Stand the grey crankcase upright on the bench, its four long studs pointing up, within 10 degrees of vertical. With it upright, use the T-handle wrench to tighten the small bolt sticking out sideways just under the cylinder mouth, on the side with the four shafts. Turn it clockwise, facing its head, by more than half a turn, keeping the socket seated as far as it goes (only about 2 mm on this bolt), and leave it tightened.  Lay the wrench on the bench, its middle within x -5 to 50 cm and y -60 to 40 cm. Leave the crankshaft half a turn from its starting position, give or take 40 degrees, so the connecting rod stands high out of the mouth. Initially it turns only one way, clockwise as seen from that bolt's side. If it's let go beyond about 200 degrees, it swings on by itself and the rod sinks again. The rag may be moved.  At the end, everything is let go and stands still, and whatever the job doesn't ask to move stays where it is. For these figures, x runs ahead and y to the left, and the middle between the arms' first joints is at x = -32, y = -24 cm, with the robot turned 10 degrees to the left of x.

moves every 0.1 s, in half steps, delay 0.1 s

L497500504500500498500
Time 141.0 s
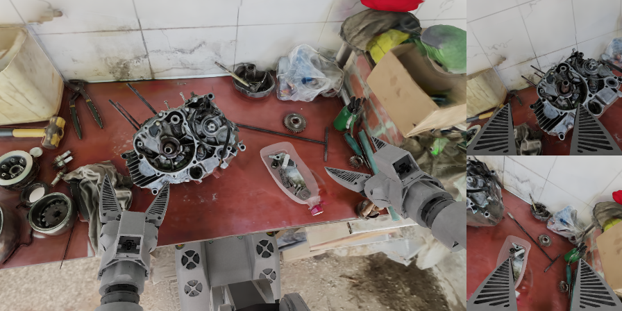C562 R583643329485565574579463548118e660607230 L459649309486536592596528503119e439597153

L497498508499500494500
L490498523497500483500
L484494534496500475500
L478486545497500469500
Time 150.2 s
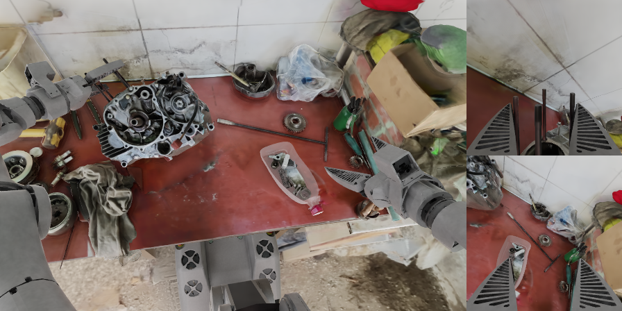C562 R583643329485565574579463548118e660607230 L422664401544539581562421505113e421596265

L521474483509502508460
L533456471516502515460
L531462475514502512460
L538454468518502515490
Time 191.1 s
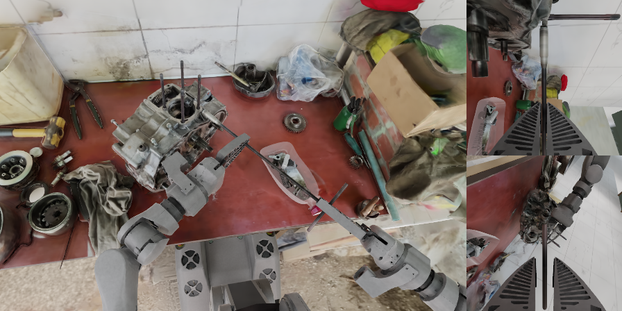C562 R564651301423501564466414461013e612619172 L521652343563507577505400506008e460649195

R502504500500502498487
R500502500498500500491
R500502500498500500491
R500504500500500500491
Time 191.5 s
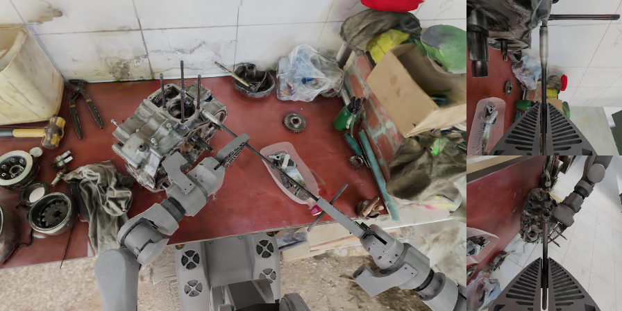C562 R564651301423501564466414461009e612619172 L521652343563507577504400506008e460649195

R500502500
hold
R500502502
R497502504
R498502502 L500500500500500500532
L500500500500502500532
L500502498500502500525
L502502498500502500505
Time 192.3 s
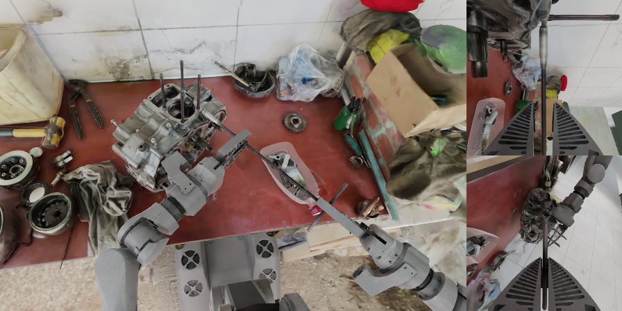C562 R564651302423501564466415461009e612619172 L521652343563507577505400506038e460649195

hold
hold
hold
hold
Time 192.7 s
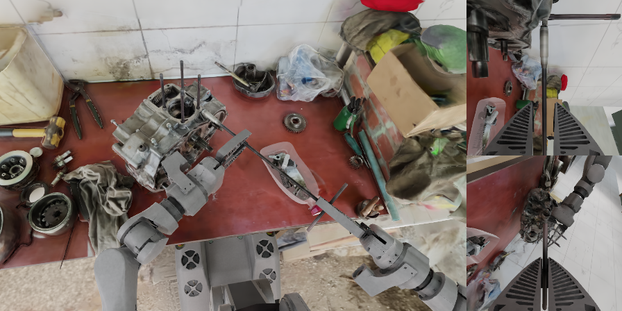C562 R564651302423501564466415461009e612619172 L521652343563507577505400506039e460649194

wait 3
L493498491
L486498484
L473498467500500502510
L463496453500500502509
L457492452505500507513
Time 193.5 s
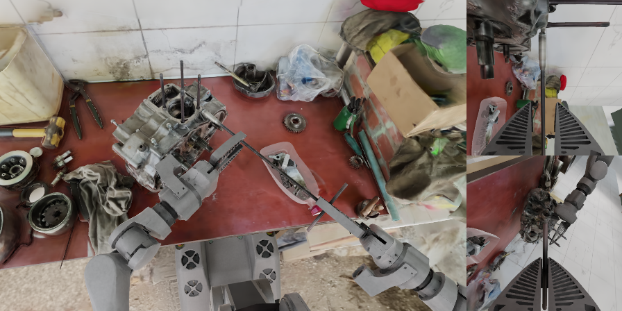C562 R564651302423501564466415461009e612619172 L516651338563507577505400505047e457646191

L456490458510502514510
L461488477515502523512
L464486494518502527507
L465480504519502530510
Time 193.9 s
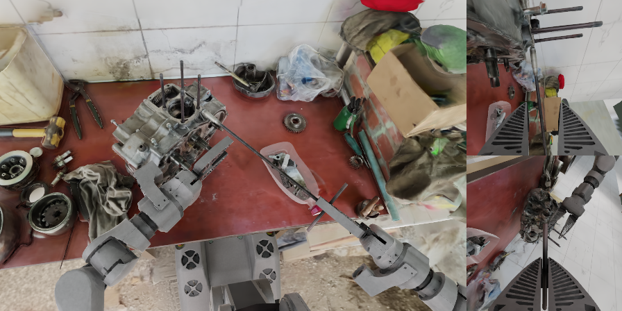C562 R564651302423501564466415461009e612619172 L507647333563507578518402495061e453643186

L464476508521502532507
L466472511523502532511
L466474511523502532508
L465474513523502532510
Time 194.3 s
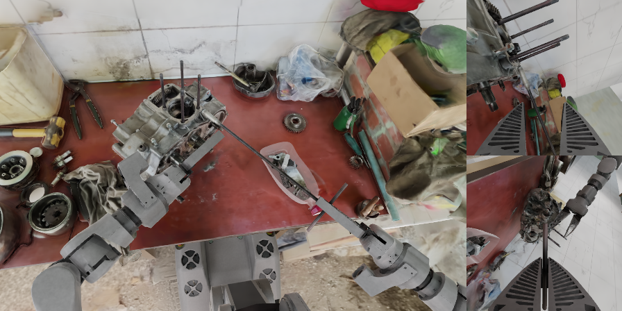C562 R564651302423501564466415461009e612619172 L499642335562508578538410479074e447641187

L465474513523504532507
L464472512523504532510
L464474512523502532507
L463474516525500533510
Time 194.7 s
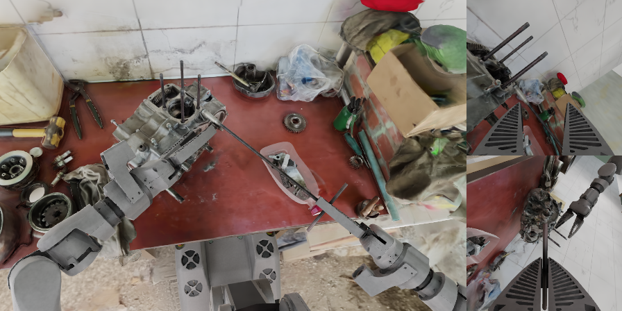C562 R564651302423501564466415461009e612619172 L492636337562509578555424465085e441638189

L462476520525500533507
L462480524525500533510
L461484528525502533507
L463488530523502532509
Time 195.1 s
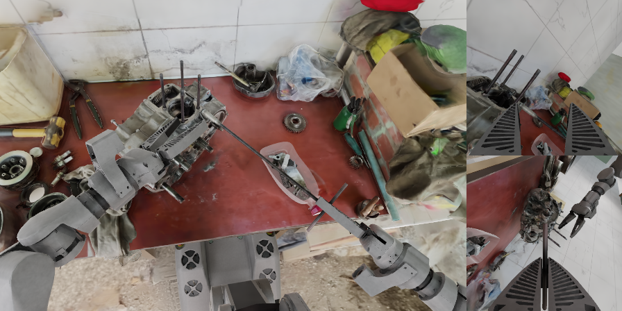C562 R564651302423501564466415461009e612619172 L486632341561509578569445452096e436634191

L460490534523500532507
L467488531525500533510
L465488531525500533507
L467488531525502531509
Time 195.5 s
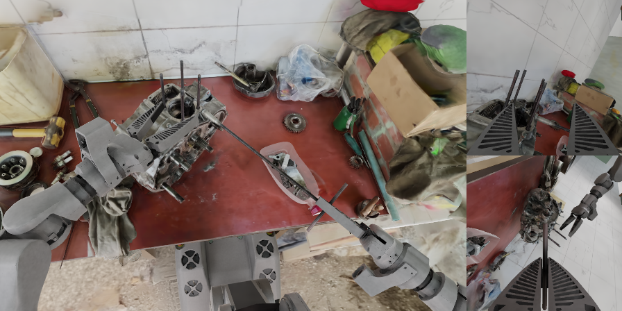C562 R564651302423501564466415461009e612619172 L478631347560510580578470445108e430631195

L466490533525502531506
L474490534522502528507
L482492536518502525505
L494494534513500518505
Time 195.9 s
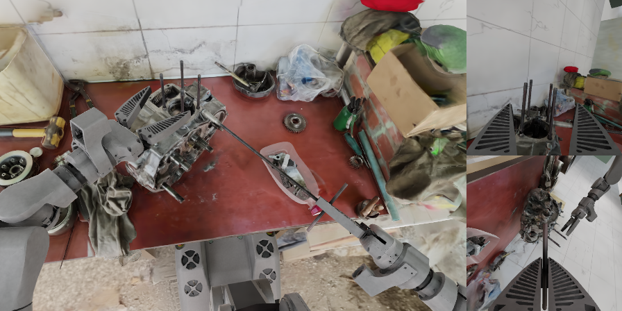C562 R564651302423501564466415461009e612619172 L473630353559509580581494441117e427629199

L503494533508500511500
L504496525505500505500
L503496521
L502500511
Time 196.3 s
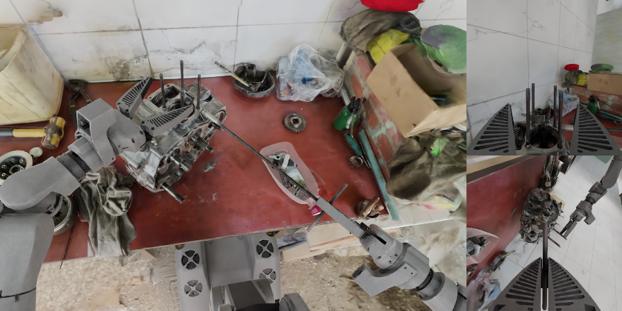C562 R564651302423501564466415461009e612619172 L475629358560509580580498440119e425629204

L497498506
L495500503
L497500504
L497500504
L497500504
